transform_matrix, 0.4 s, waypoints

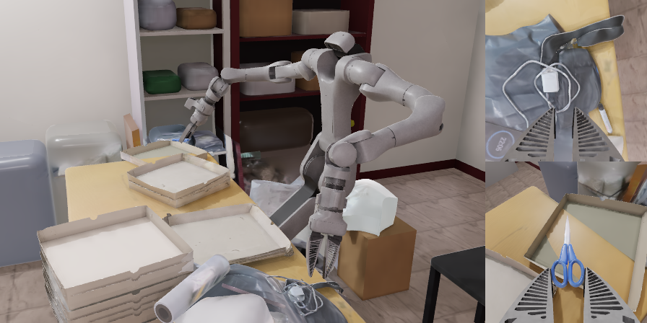R 438 -718 146, 48 -27 -84, -64 -76 -12, 59. L 395 629 151, 28 23 -93, -93 30 -20, 32. Camera 1007 1685 919, -33 -88 -34, -94 35 0
right matrix: 0.603 -0.638 0.480 0.438 -0.592 -0.761 -0.267 -0.718 0.535 -0.123 -0.836 0.146; gripper: 0.059
left matrix: -0.233 -0.931 0.279 0.395 -0.924 0.302 0.234 0.629 -0.302 -0.203 -0.931 0.151; gripper: 0.032

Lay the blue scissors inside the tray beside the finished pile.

right matrix: 0.559 -0.708 0.430 0.449 -0.556 -0.706 -0.439 -0.802 0.615 0.007 -0.788 0.092; gripper: 0.018
left matrix: -0.043 -0.998 0.046 0.350 -0.933 0.057 0.357 0.734 -0.358 -0.027 -0.933 0.121; gripper: 0.033
